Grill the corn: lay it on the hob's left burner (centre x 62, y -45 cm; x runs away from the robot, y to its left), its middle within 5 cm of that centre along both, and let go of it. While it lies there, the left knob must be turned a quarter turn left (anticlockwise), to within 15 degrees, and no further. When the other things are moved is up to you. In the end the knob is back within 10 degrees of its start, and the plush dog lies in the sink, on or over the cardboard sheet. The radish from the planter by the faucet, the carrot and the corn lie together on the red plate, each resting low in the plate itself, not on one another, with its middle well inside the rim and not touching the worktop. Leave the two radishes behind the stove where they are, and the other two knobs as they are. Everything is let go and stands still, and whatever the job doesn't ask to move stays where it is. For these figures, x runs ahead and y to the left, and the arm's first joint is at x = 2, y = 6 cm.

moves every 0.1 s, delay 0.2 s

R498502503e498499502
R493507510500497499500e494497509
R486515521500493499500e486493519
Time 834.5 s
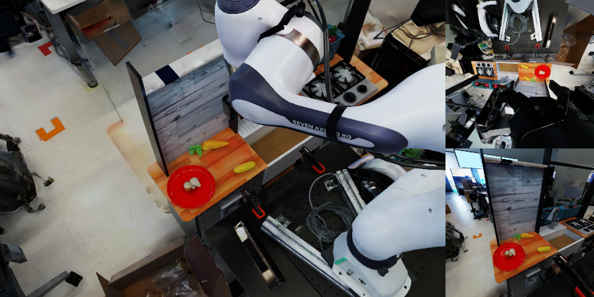C559 R517673386513597519422522442088e605609305

R476525535500487497500e477490531
R469537548500482496500e467487545
R461550558499478495500e457488558
R455563564498474494500e449491570
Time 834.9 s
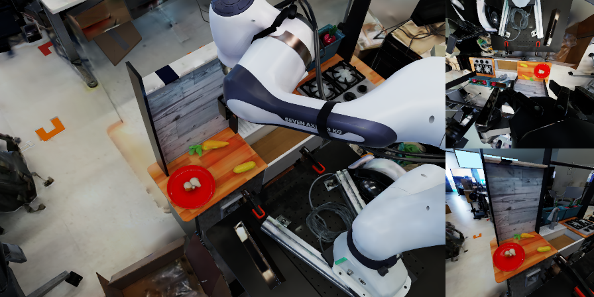C559 R512679392512597521427523435088e600607311

R449576567496471494500e442497580
R446589566495467494500e437505587
R444603562494465495500e434516592
R444615554494462496500e433527594
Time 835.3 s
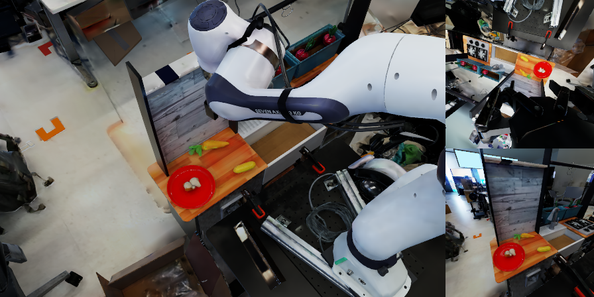C559 R500700409511597522448525418088e587606328

R459584536496472497500e450524568
R460590528495472498500e453533567
R461596521494469500500e455541567
R461612513493464501500e454552571
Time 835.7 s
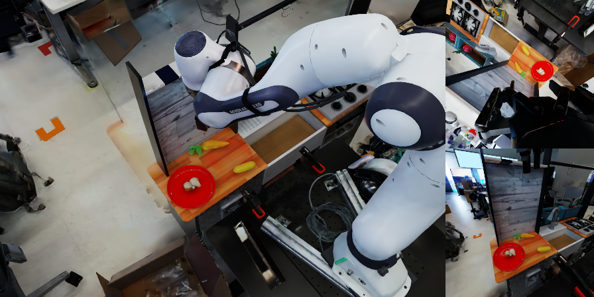C559 R488731420508598519477521405088e571612351

R465627503491463502500e453564573
R470631493491464503500e456571570
R475625484491466505500e462575563
R480612479491469506500e469573553
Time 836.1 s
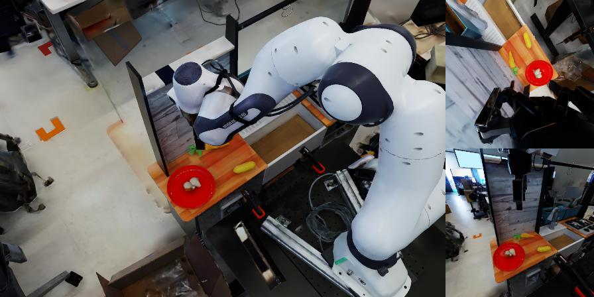C559 R479765419501599513511513401088e559626368

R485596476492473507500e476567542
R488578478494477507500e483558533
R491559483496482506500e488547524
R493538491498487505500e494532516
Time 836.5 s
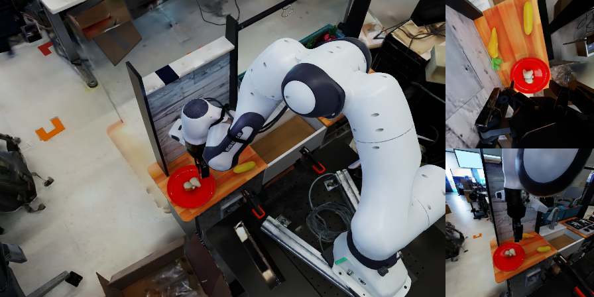C559 R476797409494600502537504407088e550644382

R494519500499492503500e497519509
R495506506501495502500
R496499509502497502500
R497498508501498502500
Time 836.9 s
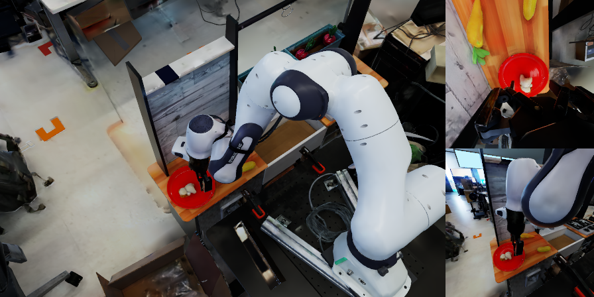C559 R475807405491600498546502411088e547653386

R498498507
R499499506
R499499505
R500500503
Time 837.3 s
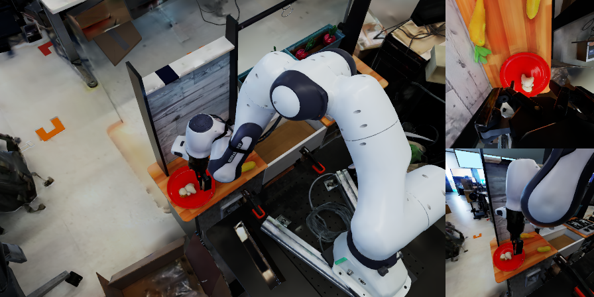C559 R474806406490599498546503411088e547653386

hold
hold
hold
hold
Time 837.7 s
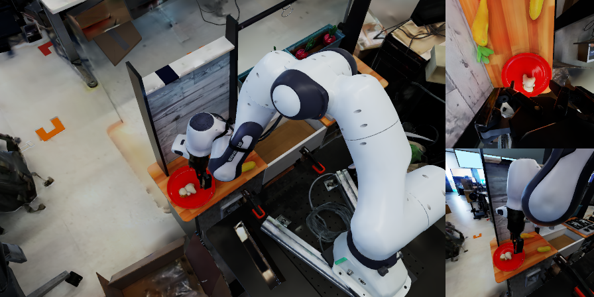C559 R474806407489599498547504412088e548653387

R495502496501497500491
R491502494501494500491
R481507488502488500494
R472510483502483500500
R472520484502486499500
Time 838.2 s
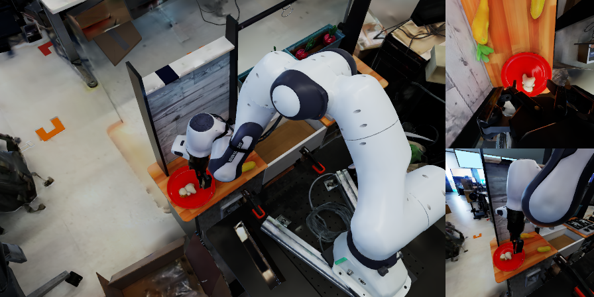C559 R473807406489599499551504414079e547655386

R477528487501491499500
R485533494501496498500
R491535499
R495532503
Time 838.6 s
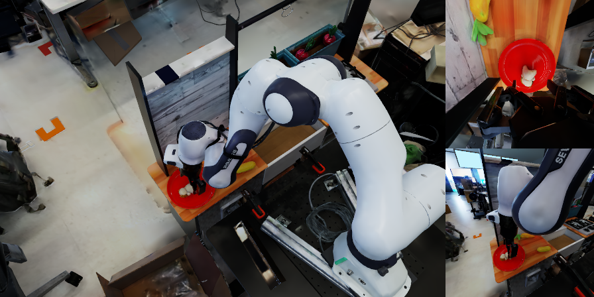C559 R466812401488599498561506421080e543660386

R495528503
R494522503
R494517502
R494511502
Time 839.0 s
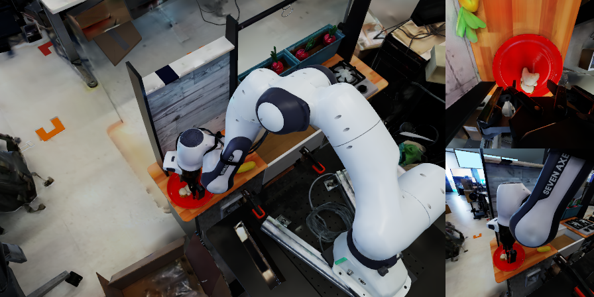C559 R466821401489599497561504421080e540667386

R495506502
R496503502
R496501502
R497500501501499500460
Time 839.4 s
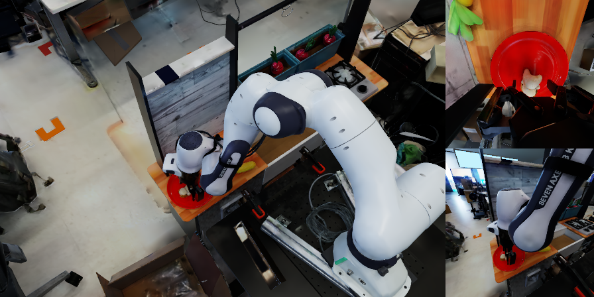C559 R465823401489599498561505421080e539670386

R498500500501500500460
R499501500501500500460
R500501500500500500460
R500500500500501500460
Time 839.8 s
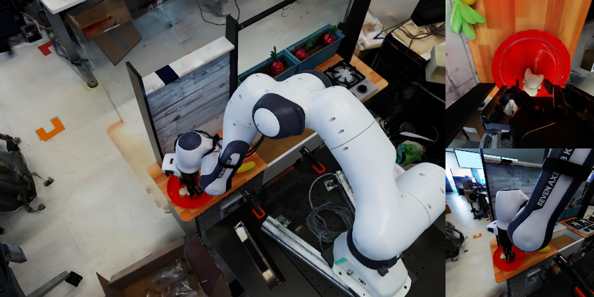C559 R465823402489599499562505422056e539670386

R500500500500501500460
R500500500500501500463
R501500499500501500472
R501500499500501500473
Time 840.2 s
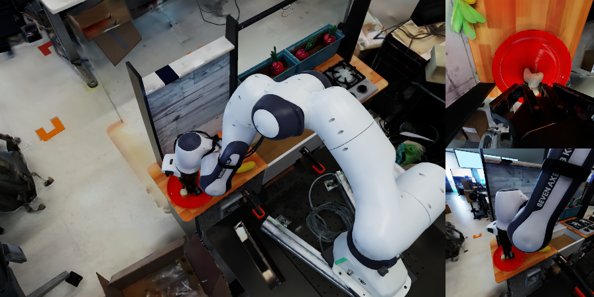C559 R464823402489599499562506422026e539670386

R501500499500501500473
R501500499500501500473
hold
hold
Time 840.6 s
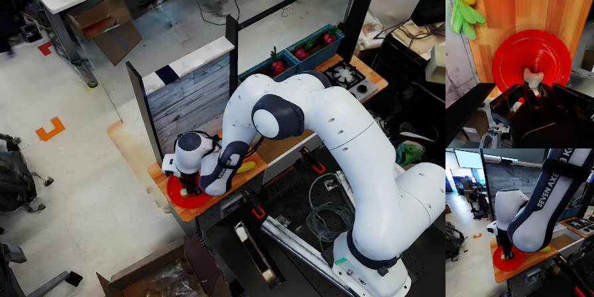C559 R464823402489599499561506421026e539671386

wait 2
R501492499
R502484500
R504468500
R506453500
R508451498
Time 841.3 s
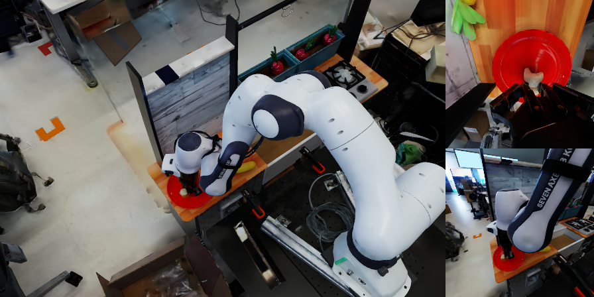C559 R464823402489599500561506421026e539669385

R511455496
R514469495498500497490
R514480494498500497490
R512488494498500497490
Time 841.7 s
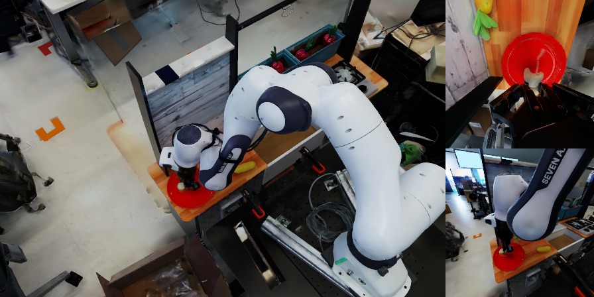C559 R463812403487599501561509421026e541662385

R510491494498500497490
R509491495498500498490
R508491496498500498490
R506491498
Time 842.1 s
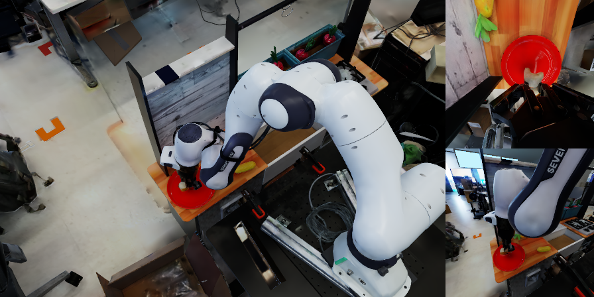C559 R464811402488599500561508421026e542660385

R505492499
R503495499
R501499499
hold
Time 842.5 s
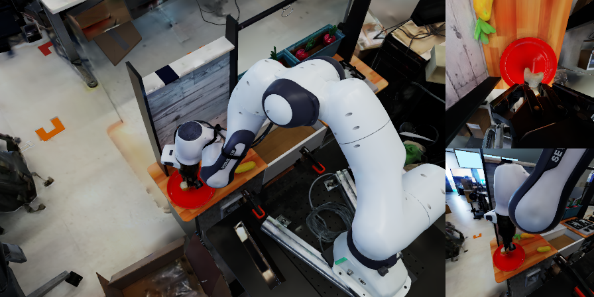C559 R466809402489599499561506421026e543658385

R499502499
R498502500
R498502500
R498502500
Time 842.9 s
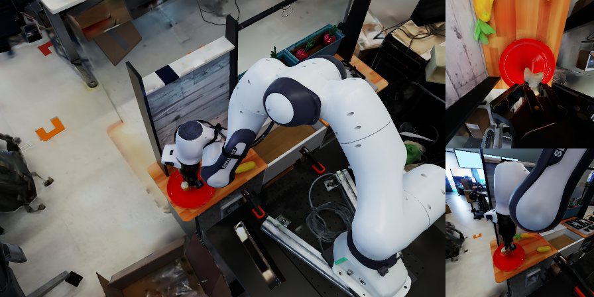C559 R467808402490599499561506421026e544657385

R498502500
R498502500
R498502500
R498502500
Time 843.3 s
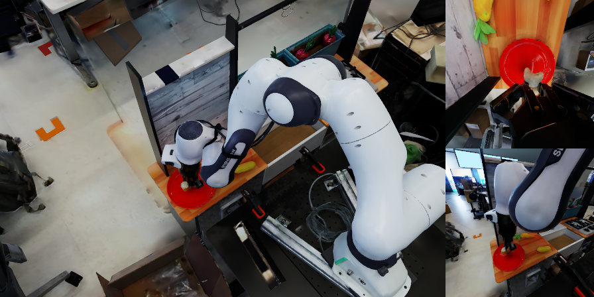C559 R467808402490599499561505421025e544657385

R504502505500503500490
R510502509500507500490
R527501522499516499490
R544500533499525499490
R562497545499535499490
R574494552499541499490
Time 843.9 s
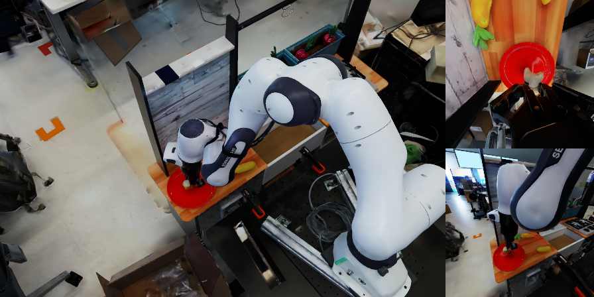C559 R471810406491600499553503415025e546657387

R581490554499545499490
R582488554499547499490
R582487552499547499490
R580487551499547499490
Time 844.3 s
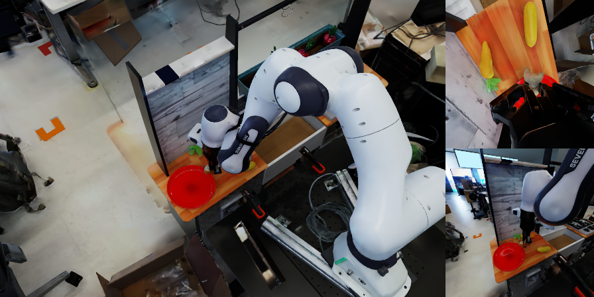C559 R494811423493600500514501401025e553654391

R579488551500547499490
R578489551500548499490
R578490552500548499490
R578490552499548499490
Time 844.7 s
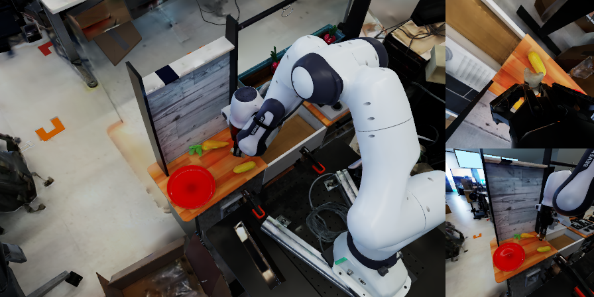C559 R518809440496600501468499405025e564651395

R578491552499547498490
R578491554498547497490
R568500551498546497490
R558508547498544497490
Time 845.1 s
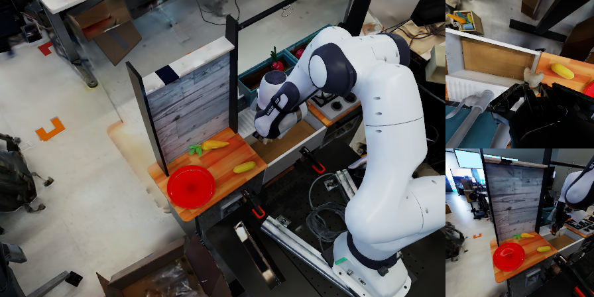C559 R543808456497600501428499430025e574650399

R541533536499531498490
R528556528500519498490
R515577518500510499490
R506590513501506499490
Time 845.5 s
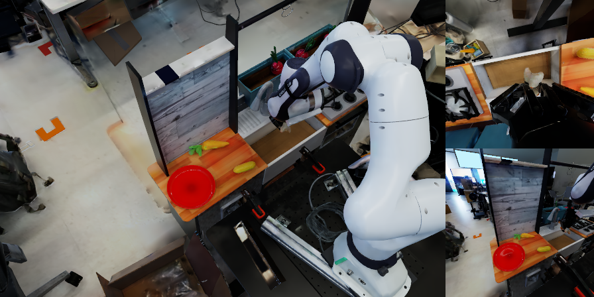C559 R559811466499600499409499458025e579656402

R501585513502504499490
R500576515503503499490
R500557516503503499490
R500542517504502499490
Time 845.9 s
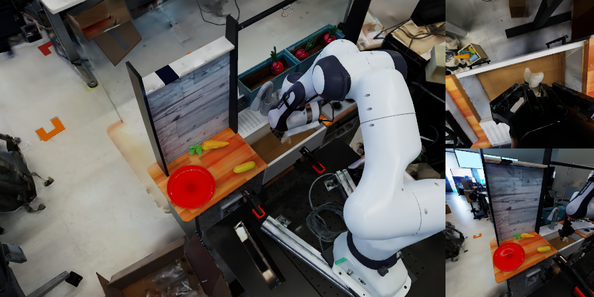C559 R560834465499600497408498461025e579673407

R500529517504502499490
R501523515503502499490
R501515513503502499490
R501511511503502498490
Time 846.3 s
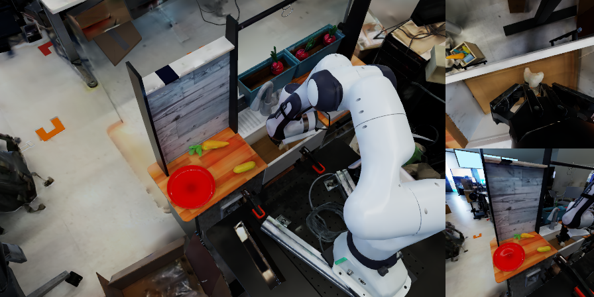C559 R560844467499600497408498461025e579684409

R502507509502502498490
R502505508502502498490
R502504507502502498539
R502504506502502498539
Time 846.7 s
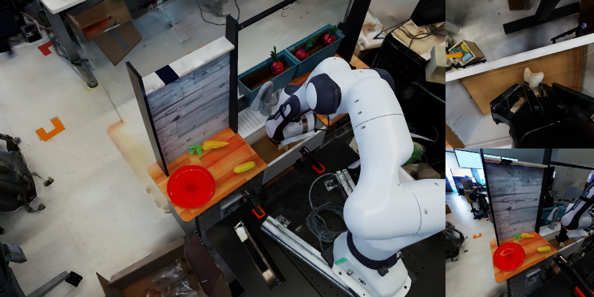C559 R559845468499600498408498461025e579687409

R502504505502501498538
R502504503501501499530
R501502502501500499520
R501501502501500500511
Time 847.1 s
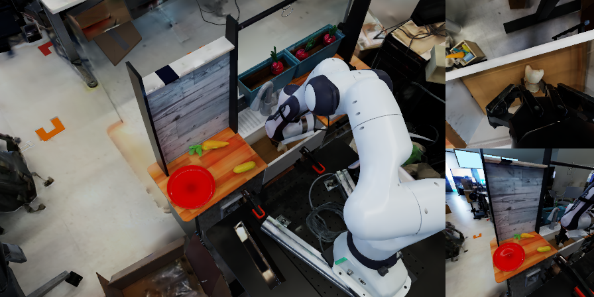C559 R560846469500600499407500463052e578688408

hold
hold
hold
hold
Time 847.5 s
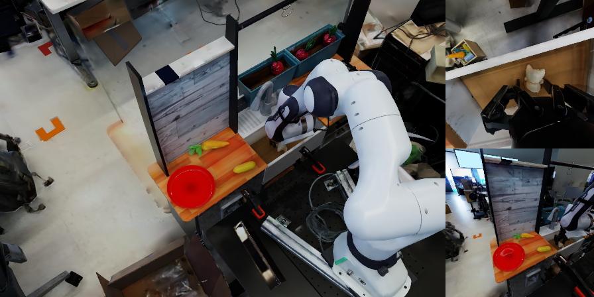C559 R560847470500600500407500463063e578688408

hold
hold
hold
hold
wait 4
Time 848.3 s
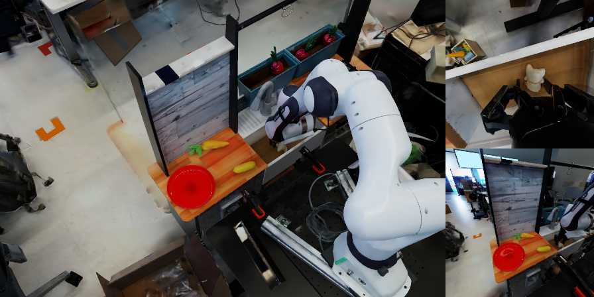C559 R560847470500600500407500463063e578688408

hold
hold
R499500498
R499500498
R499500498
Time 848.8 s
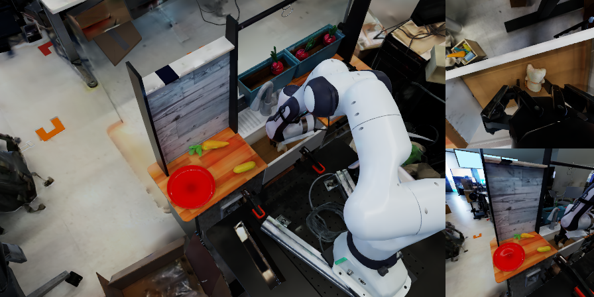C559 R560847470500600500407500463063e578688408

R499499499
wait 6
R500492500
R500485500
R500464499
R500444498
R501422497
R502407494
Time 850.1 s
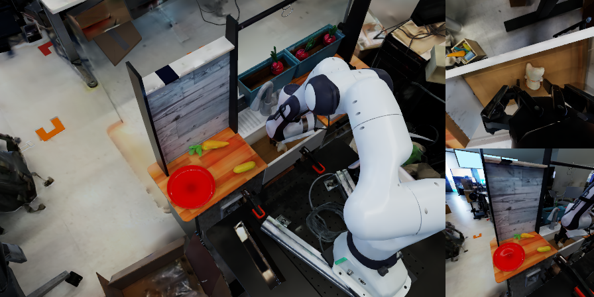C559 R560842471500600501407500463063e578682408

R498410487498498499506
R493419479497496499506
R478440468500484500505
R464459461504473500500
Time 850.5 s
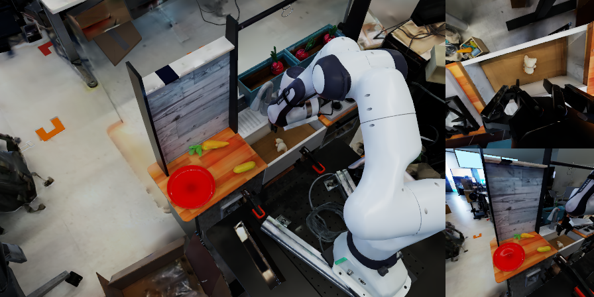C559 R558818473499600503408500462070e579665405

R449475456508462501500
R438484455510455502500
R431488458512452501500
R428488464513451500500
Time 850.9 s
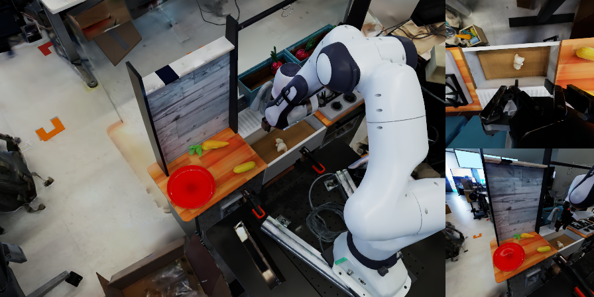C559 R544809463494599509424502435070e575653400

R429487473516451498500
R429486480518451495500
R432487487519453494500
R433488492519456494500
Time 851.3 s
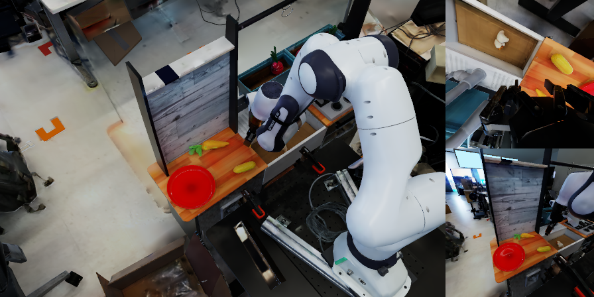C559 R519807451485597518463511408070e562652394

R442491498517462495500
R451494503515467495500
R465498510512475496500
R475500514510482497500
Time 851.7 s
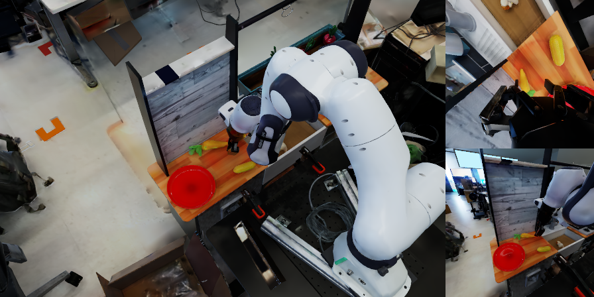C559 R500803443480595525501526403070e548652386

R485502517508488498500
R491502517506492498500
R494502516505495498500
R495501515505496498500
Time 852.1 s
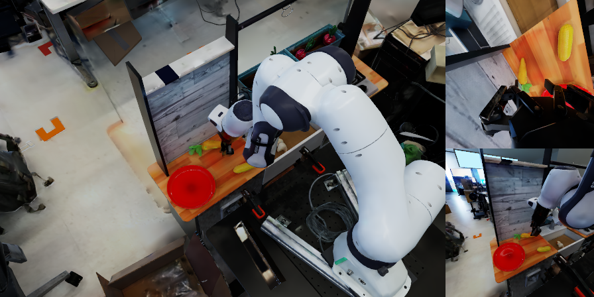C559 R495803443477594527513531406070e543653382

R495500515504496499500
R494500514504496499500
R494501511503497499500
R496502508
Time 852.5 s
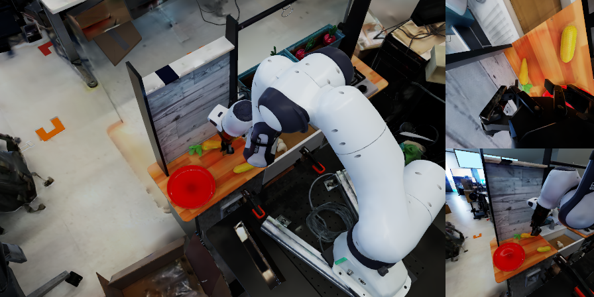C559 R495803445477593528516532407070e542654382

R498502504
hold
hold
hold
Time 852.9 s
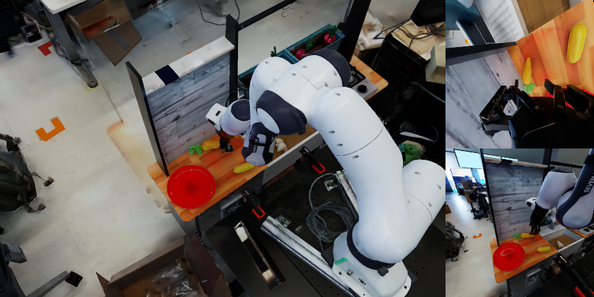C559 R494803447477593530518534408070e541656382

hold
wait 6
R500505502499502500488
R500511504498503499487
R498522509496504498491
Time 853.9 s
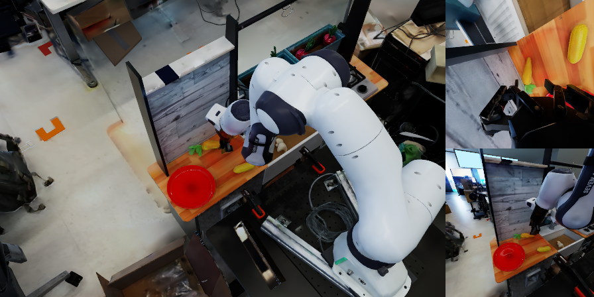C559 R494803447477593530518534408067e542656383

R496533513494505498500
R493537516493506498500
R493539517493505499500
R492535515495503500500
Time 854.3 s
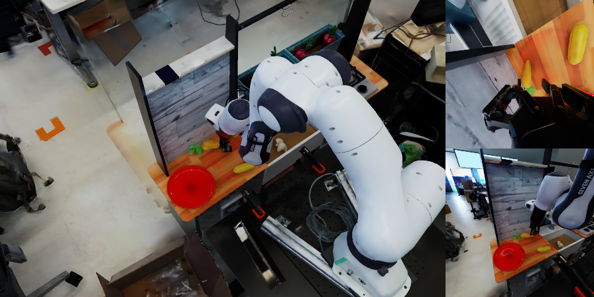C559 R494809449482595527515529406058e544659386

R491531513497502500500
R491528510
R490526507
R491524506
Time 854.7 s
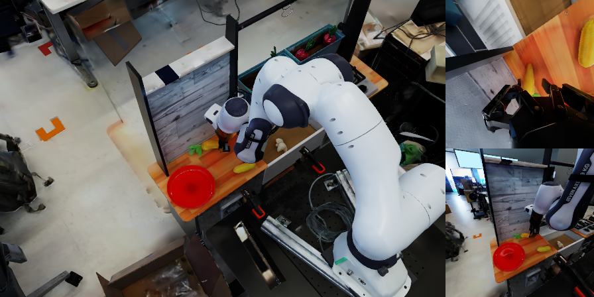C559 R494817453483596524512526404058e547667391

R492522506
R494516505
R495512504
R496508503
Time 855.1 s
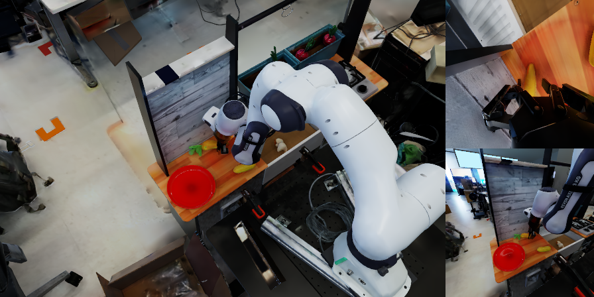C559 R492822454483596524512526404058e546672392

R497506502
R498505501
R498505500
R498505500499500500460
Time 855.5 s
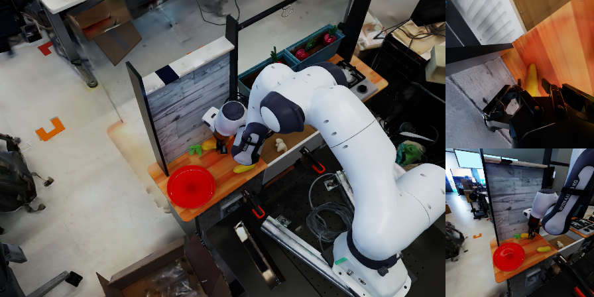C559 R492822454483596524512526404058e546673393

R499504500500500501460
R499503501500500501460
R500501500500500500460
R499499500500500500465
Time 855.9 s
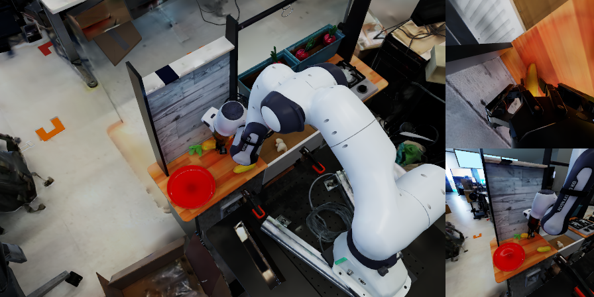C559 R492824454483596523512525404035e546674393

R499499500500500500474
R500499500500500500479
R501499500500500500479
R501499499500500500479
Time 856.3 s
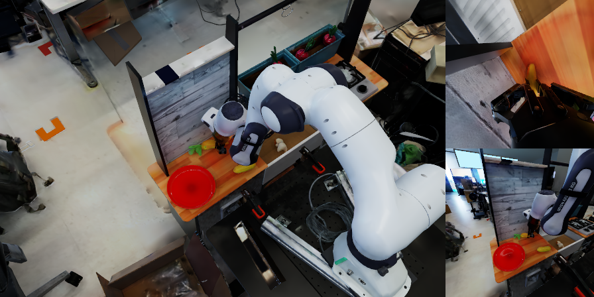C559 R491824454483596523512525404021e547674393

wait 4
R502495497
R504490495
R507480491
R510469486
R514460482
R517455480
R517459481
R515466482
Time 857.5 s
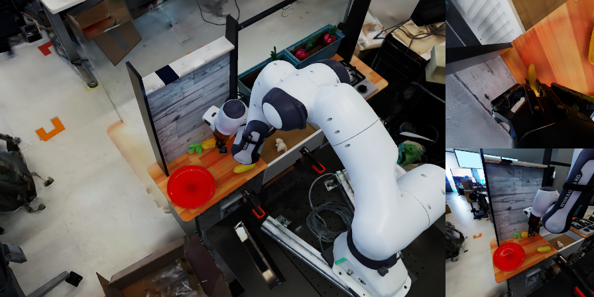C559 R492818452482596523511525404021e547668392

R511476485
R509484488
R507489492
R505492494
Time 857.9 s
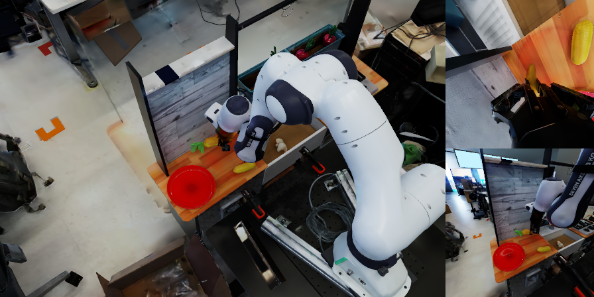C559 R495811449482596522512525404021e548661390

R504492496
R504492496
R503493496
R502494497
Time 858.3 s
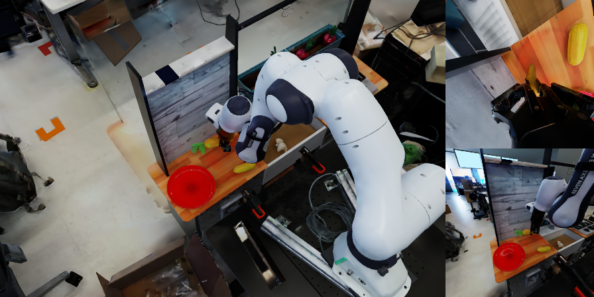C559 R496810449482596523512525404021e548660390

R501496498
hold
hold
R500502501
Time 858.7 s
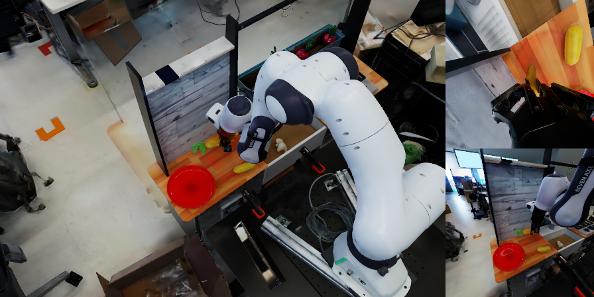C559 R496809448483596523512525404021e547658388

R499502501
R499502501
R499502501
R499502501
R499502501
R499502501
R499502501
R497500496500503500490
R494497491499506501490
R486491477497514501490
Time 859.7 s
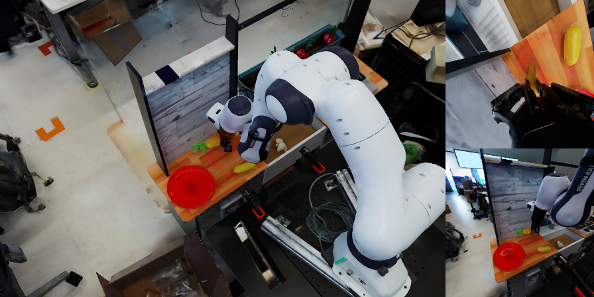C559 R496808448483596523511525404021e547657388

R481485465496522501490
R475480449493532501490
R472476437492539501490
R470480429491544500490
